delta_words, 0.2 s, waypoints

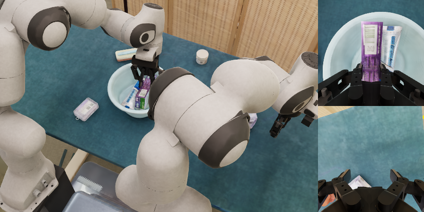R 408 1052 643, 0 100 0, -64 0 -77, 85. L -46 1162 894, -9 94 -34, -97 0 25, 30. Camera 1256, 0 82 57, 100 0 0

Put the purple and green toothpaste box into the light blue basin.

R left 39 up 6 away 21 tipaway 3 ccw 2 tipleft 4 L left 2 near 2 tipaway 0 open 22
